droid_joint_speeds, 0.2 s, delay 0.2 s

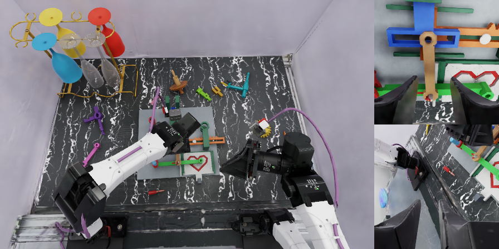R joints 5 49 38 -24 -65 21, 177 -129 234, 26 93 -27, 52 -37 -77, 25. L joints -48 111 84 -50 -12 -52, 276 17 75, 31 -3 -95, 10 -99 6, 42. Camera 73 -3 839, 37 -2 -93, -2 -100 1

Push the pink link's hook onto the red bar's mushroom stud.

[0.00, 0.00, 0.00, 0.00, 0.00, 0.00, 0.74, 0.01, -0.01, -0.01, 0.00, 0.00, 0.01, 0.53]
